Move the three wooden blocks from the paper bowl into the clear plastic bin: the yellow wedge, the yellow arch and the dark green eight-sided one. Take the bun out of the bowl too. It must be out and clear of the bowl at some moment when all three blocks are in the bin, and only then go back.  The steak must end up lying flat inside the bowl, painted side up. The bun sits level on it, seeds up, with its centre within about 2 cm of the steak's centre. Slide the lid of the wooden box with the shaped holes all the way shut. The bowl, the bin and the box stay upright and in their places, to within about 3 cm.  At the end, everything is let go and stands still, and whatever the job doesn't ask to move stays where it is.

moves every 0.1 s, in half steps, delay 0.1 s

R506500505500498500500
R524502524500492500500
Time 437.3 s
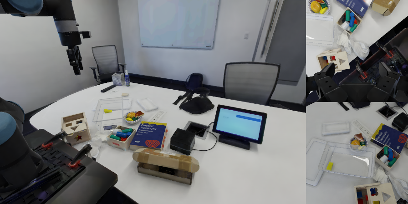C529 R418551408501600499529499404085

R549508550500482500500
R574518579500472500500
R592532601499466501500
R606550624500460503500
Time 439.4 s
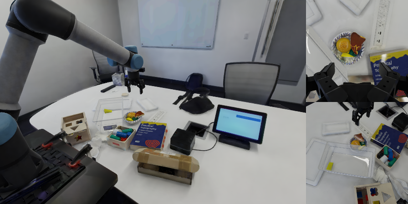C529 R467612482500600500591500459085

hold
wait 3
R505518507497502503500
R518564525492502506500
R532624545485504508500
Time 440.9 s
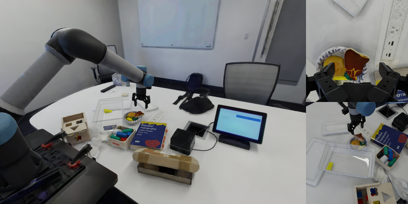C529 R473646492492599487589501455085

hold
R500512500499500501500
R499524499496500502500
R499522499
R498522496496500502500
R500524497
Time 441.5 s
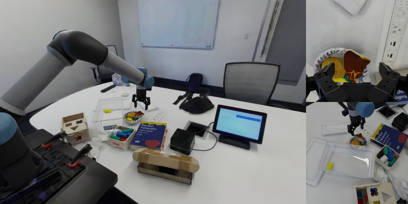C529 R473649492491599485589501455085

R500522497
R500518497
R500518497
R498522496
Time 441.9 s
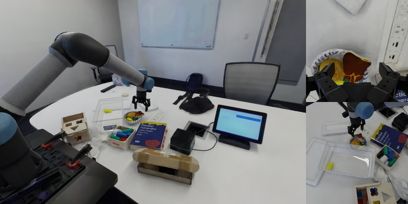C529 R473653491491598485589501455085

R498518496
R498514496
R500514497
R500514497
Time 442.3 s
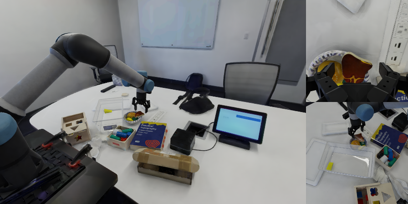C529 R472655491491598485589501455085

R498512496
R500508497
R500506497
R501504499499500501460
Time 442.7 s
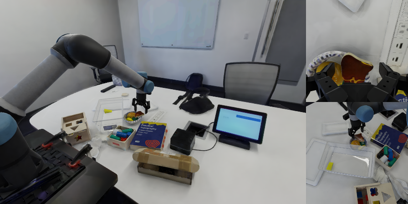C529 R472657491491598485589501455085

R501502499499500501460
R501502499499500501460
R501502499500500500460
R500502497500500500460
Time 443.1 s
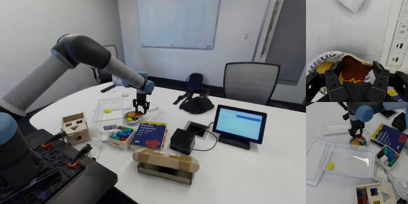C529 R472657491491598484589501455061

R500502497500500500460
R500502497499500501460
hold
hold
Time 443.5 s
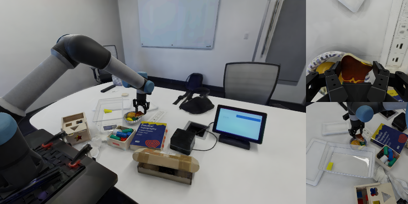C529 R472657491491598484589501455061

hold
hold
R499476499
R500450500
R497440524500516500490
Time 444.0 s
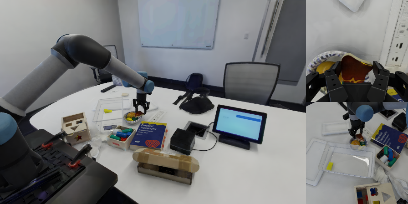C529 R472655491490598484589501455061

R495446550500532500490
R495450568501544499490
R495452568500544500490
R495470544500528500490
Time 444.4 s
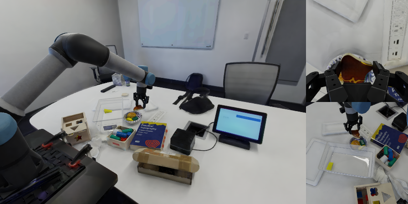C529 R472646499488598486579501439061

R497486521500512500490
R497498503
R499498504
R499496504
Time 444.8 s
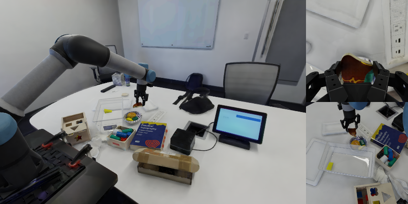C529 R471644503486598487573501432061

R497496503
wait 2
R499502507500504500490
R498516520501516499490
R492538539501530499490
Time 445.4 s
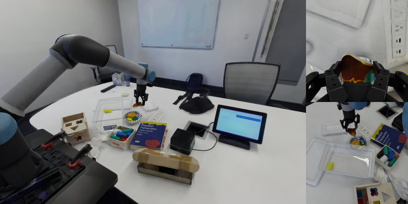C529 R471644503486598487572501431061

R487558553501542499490
R481572562500548500490
R479576562500550500490
R477572555499548501490
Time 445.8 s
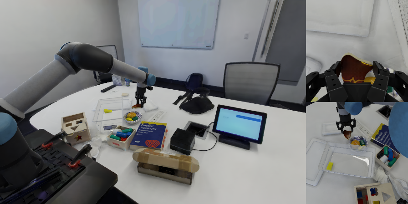C529 R469654513484598492552501415061

R479560543500540503490
R486542528500526503490
R493522513500512500490
R497510503
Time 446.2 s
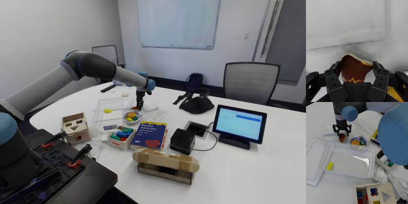C529 R465663520482598495532501405061

R500504500
R500504500
R500504500
R499506499
R499504499
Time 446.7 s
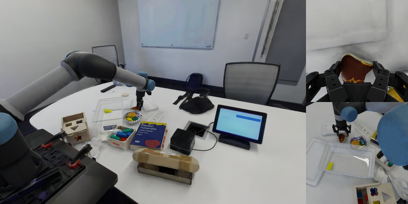C529 R465663521482598495531501405061

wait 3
R499508499
R499514499
R499516499
R497514500
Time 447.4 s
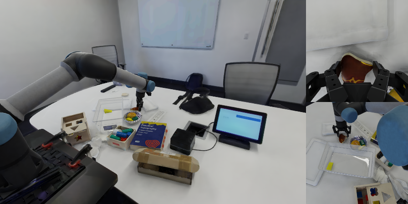C529 R465665520482598495531501405061

R497510500
R497508500
R500504500500500500516
R500502500500500500516
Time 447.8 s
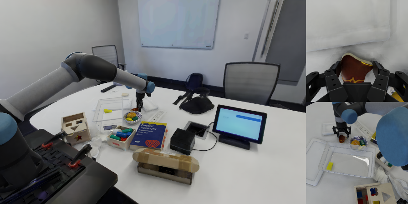C529 R465666520482598495531501405061

R499502499500500500516
R500500497500500500512
R504476498
R510448501
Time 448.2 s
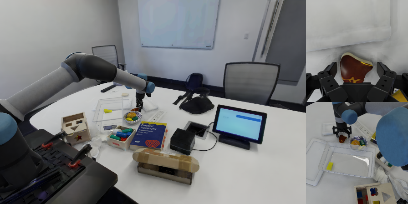C529 R465667520482598495531501405077

R510422477510486498500
R508412453518472495500
R502414423524462492500
R499418418524464492500
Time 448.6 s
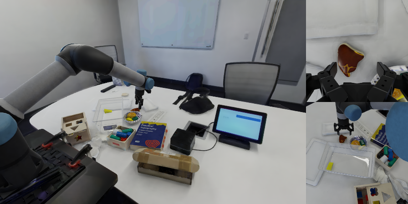C529 R465655514484599499541506409077

R496428410524464492500
R496428410524464492500
R500450443515476495500
R503472476507490498500
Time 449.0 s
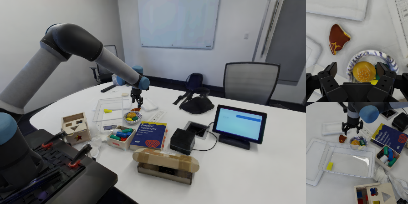C529 R463644499487599510561516422077

R506490503
R506494500
R506494500
R506494500
R503494500
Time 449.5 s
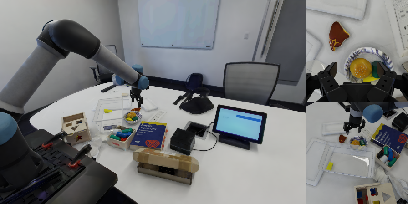C529 R464642497487599511563517424077

R501496501
hold
hold
hold
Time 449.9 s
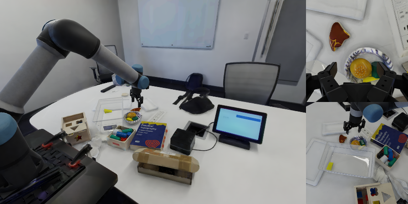C529 R464642497487599511562517424077

R500500500
R500502497503494500500
R498506496504488501500
R497510494507482504500
R497512494510478504500
R495518490512472505500
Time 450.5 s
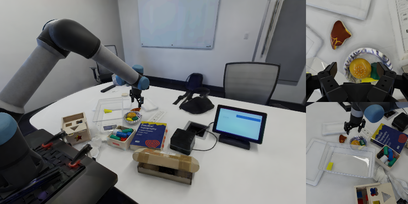C529 R464642497485598513568520429077

R494522489514466505500
R494524486517464505500
R492526485520460505500
R492528485521458503500
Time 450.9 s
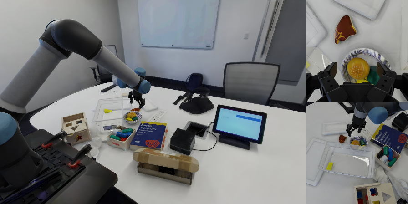C529 R463645495479596520580528448077

R491526486523456502500
R489526485526454502500
R491524483527454500500
R491524483531454499500
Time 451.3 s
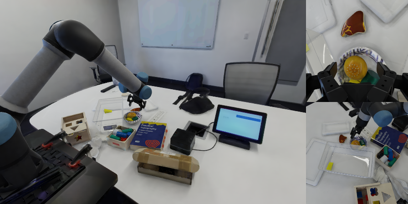C529 R462648493472592527591535477077

R491522483532454497500
R491520483534454496500
R491518483534456493500
R491516483535460491500
